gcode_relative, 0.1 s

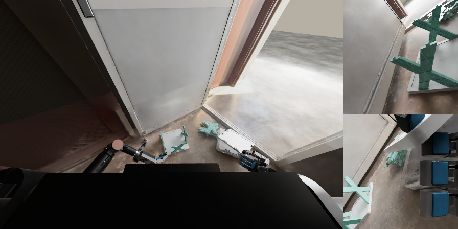R 425 -586 132, 72 69 -7, 12 -2 99, 6, tips -98 -73 130, -84 -89 119, -57 -100 110, -32 -116 107. L 463 177 167, 97 -18 -14, -22 -94 -27, 144, tips -104 36 147, -156 204 128, -127 222 126, -94 234 127. Base. Camera 130 -2 957, 66 0 -75, 0 -100 -1

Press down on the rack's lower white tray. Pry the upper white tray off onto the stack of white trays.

T1 G91 G1 X-2.7 Y-0.2 Z-8.1 A0.3 B3.1 C-0.5 S0.0
T1 M100 (thumb) 0.5 -1.0 -0.9
T2 G91 G1 X0.0 Y0.0 Z0.0 A0.0 B0.0 C0.0 S144.5
